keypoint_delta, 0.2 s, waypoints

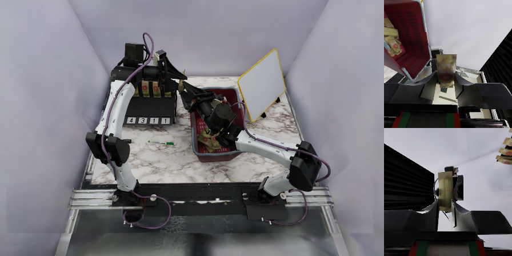R -25 546 488, -48 -19 86, -46 88 -7, 30. L -37 545 519, 96 23 15, 22 -97 12, 44. Camera 957, 0 87 50, 100 0 0

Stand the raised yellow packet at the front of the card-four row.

R500500500498504500503496501 L499498502498508504502492508
